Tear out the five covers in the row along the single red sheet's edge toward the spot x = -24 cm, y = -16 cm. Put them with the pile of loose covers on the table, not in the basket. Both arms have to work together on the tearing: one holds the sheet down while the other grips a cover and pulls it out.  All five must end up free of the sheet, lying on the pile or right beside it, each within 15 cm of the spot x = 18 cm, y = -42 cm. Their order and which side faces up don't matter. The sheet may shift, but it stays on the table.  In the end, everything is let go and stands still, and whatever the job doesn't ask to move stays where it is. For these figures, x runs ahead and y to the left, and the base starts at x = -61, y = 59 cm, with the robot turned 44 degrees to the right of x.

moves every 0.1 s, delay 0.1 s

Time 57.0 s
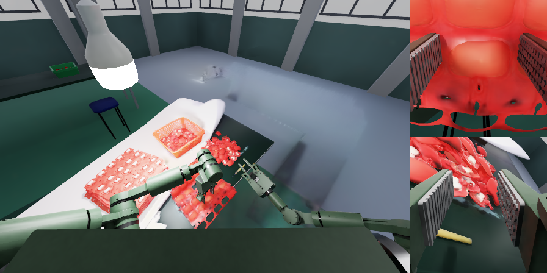C544 R558672372459520589558430542036e650611273 L505688329507600495568499573060e438606291 E500543

R500501438510486484500
R497505440512487483500
R493509441514487482500
R484518450518489482500
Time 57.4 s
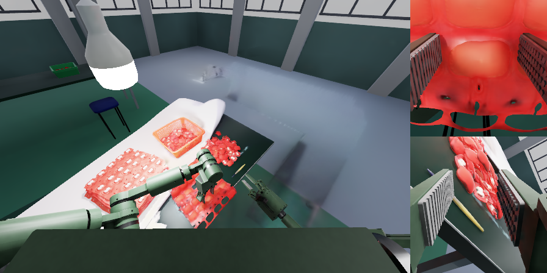C544 R556673345446515583529411535036e654611266 L505688329506600495568499573060e438606291 E500543

R478526459521490482500
R475527467520491485500
R476525474519493487500
R482518483513496491500
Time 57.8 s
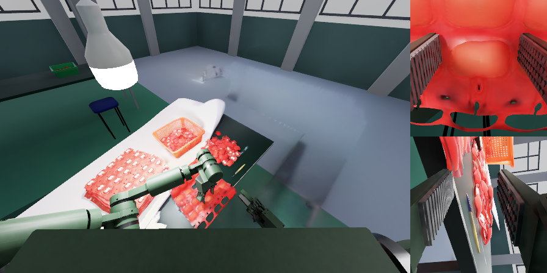C544 R548682333439504579507401510036e647618264 L505688329506600495568499573060e438606291 E500543

R489512490507497495500
R495505495503498498500
R498501498
hold
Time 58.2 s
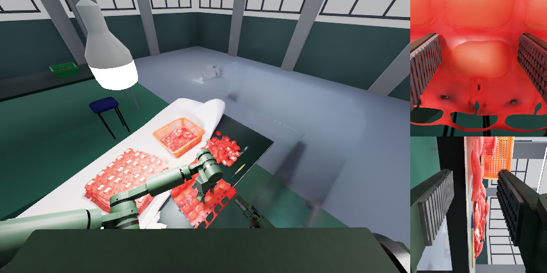C544 R544686329436500577500400501036e640623263 L505688329506600495568499573060e438606291 E500543

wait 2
R497500504
R494500508
R489500514
R485500519
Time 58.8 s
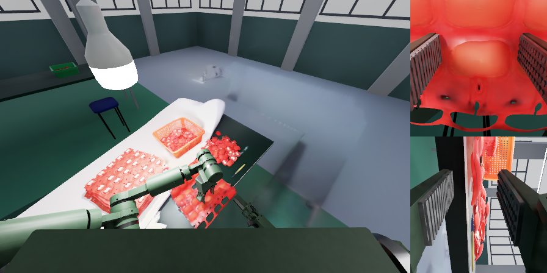C544 R541686332436501577500400501036e638623265 L505688329506600495568499573060e438606291 E500543

R488499515
R493499510
R497500505500501500464
R499500501500501500464
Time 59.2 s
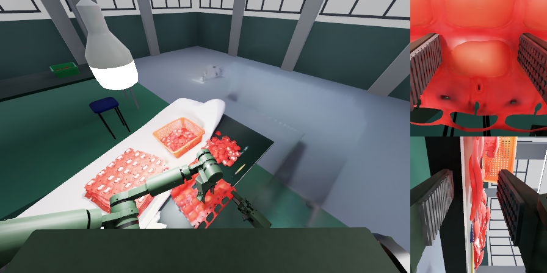C544 R538686336436501577500400501030e635624267 L505688329507600495568499573060e438606291 E500543

R500500499500500499476
R500500500501500499492
R500500500501500500492
R500500500500500500492
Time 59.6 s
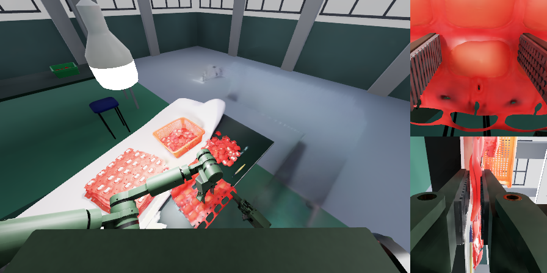C544 R538686336437500577500400500008e635624267 L505688329507600495568499573060e438606291 E500543

hold
hold
hold
hold
